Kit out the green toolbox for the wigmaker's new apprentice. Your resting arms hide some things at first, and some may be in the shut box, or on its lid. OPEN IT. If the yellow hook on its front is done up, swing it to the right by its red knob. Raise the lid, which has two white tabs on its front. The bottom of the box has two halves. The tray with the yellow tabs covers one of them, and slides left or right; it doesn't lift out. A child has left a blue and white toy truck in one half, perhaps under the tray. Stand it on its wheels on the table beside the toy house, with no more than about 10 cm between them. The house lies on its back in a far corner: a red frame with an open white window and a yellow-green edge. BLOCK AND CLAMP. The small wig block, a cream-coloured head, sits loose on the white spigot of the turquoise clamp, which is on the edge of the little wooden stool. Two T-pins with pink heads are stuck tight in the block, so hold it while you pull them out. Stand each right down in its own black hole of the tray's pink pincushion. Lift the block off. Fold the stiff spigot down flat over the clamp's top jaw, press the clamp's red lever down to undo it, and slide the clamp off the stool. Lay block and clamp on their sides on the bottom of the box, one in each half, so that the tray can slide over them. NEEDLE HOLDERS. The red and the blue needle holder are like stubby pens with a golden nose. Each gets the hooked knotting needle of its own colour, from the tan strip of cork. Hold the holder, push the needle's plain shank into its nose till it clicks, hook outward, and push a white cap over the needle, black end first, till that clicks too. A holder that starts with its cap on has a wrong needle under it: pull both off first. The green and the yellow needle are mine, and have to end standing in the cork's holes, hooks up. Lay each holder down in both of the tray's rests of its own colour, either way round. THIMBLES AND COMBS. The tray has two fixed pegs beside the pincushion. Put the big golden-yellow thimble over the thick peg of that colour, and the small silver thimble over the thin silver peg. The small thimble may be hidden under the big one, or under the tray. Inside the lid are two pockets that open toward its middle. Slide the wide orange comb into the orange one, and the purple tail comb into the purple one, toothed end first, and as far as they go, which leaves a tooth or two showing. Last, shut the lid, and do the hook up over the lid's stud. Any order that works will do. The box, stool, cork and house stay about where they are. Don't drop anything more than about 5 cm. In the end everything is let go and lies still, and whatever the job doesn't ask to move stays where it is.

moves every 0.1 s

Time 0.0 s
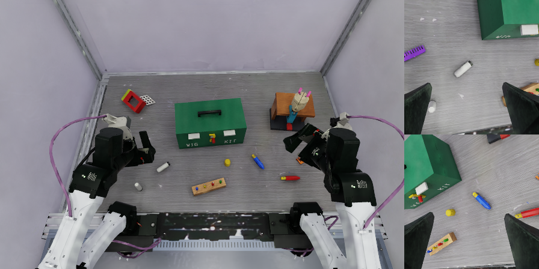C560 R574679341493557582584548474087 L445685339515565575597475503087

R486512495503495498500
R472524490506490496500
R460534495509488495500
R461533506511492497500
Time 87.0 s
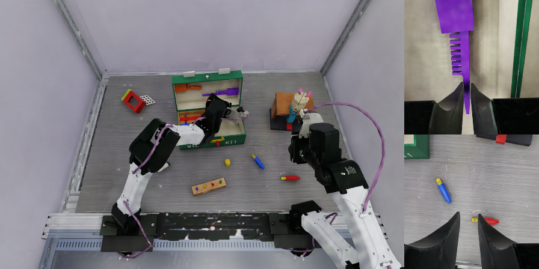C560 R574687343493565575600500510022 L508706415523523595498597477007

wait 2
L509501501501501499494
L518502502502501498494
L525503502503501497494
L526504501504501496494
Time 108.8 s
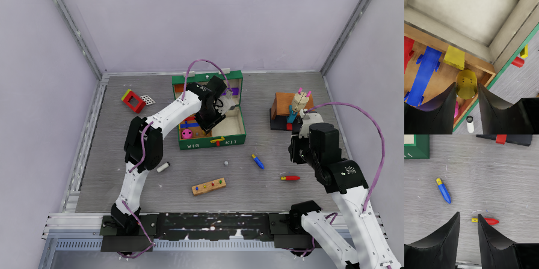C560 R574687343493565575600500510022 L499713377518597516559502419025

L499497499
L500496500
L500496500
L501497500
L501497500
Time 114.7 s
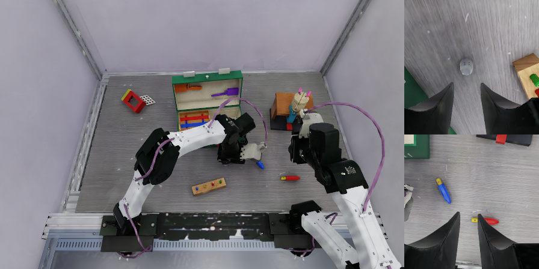C560 R574687343493565575600500510022 L519725349523597497482501402032

L502497501
L501498501
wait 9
L500503499
L502508498
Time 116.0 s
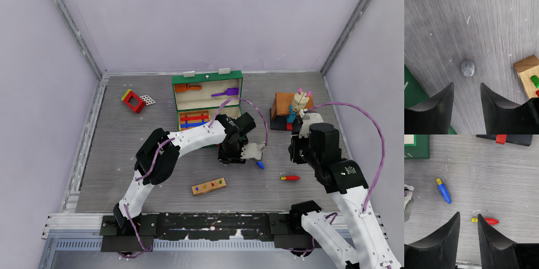C560 R574687343493565575600500510022 L520725350524597497482501402032

L501515498
L500522497
L498525496
L495527495498500503500
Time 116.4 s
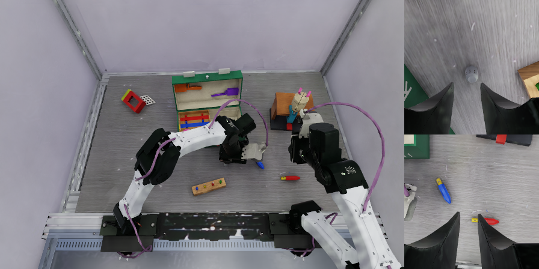C560 R574687343493565575600500510022 L521727350526596499482503402032

L495524495498500503500
L494523494498500503500
L493521494498500503500
L493519494498500503500
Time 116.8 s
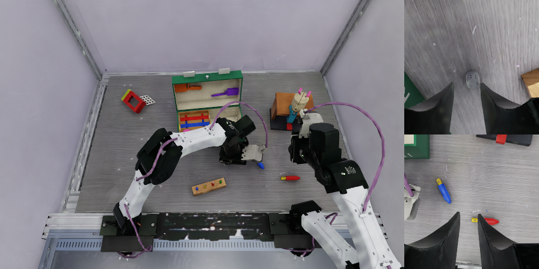C560 R574687343492565575600500510022 L522729351527596499482504402032

L494517494498500503500
L493516494498500504500
L493516493497500504500
L492516493497500504500
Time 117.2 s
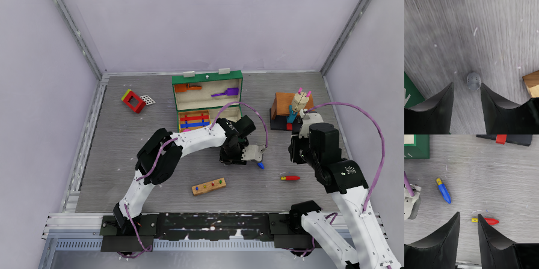C560 R574687343492565575600500510022 L522730351527596499482504402032

L492515493497500504500
L492514494498500504500
L494511495498500503500
L497505498
